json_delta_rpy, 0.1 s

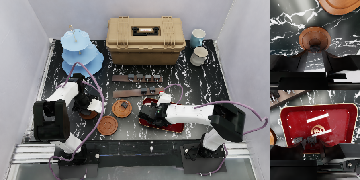R 176 -92 26, 54 -18 -82, -30 -95 1, 51. L 256 304 30, -5 -16 -99, -93 36 -1, 54. Camera -164 50 946, 49 -3 -87, -5 -100 0

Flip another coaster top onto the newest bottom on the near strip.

{"right": {"grip": 0.53}, "left": {"grip": 0.57}}
